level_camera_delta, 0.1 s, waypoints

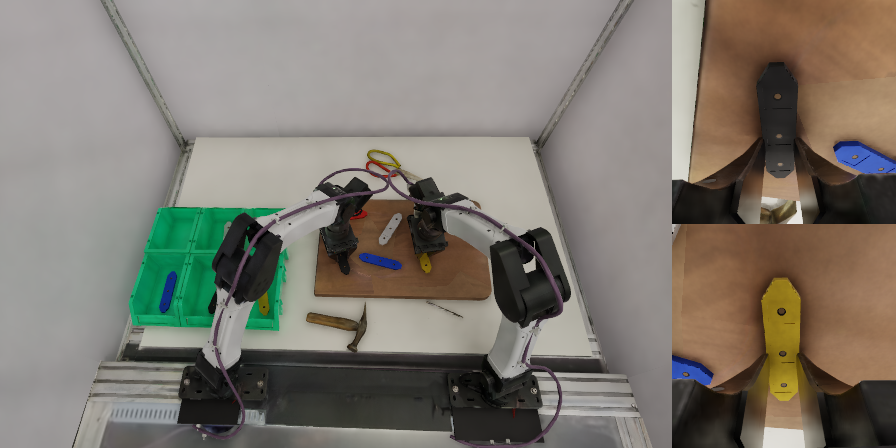R 200 937 480, -3 96 27, 99 0 13, 25. L -18 938 477, -5 99 17, 95 -1 31, 24. Camera 975, -3 85 52, 100 3 0

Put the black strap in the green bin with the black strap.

R500490500498501501475 L505485505500500500476
